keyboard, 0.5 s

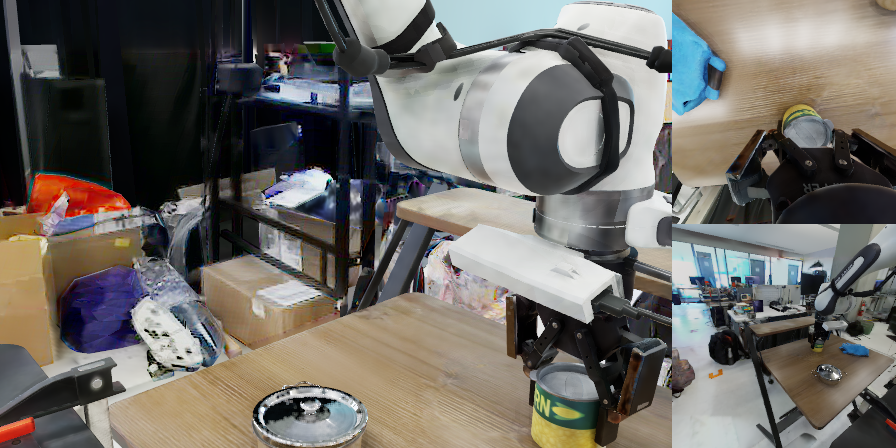R 206 356 565, 0 100 0, -57 0 82, 64. Camera 378, 0 30 95, 100 0 0

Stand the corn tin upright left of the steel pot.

> a13 r54 w4 x40
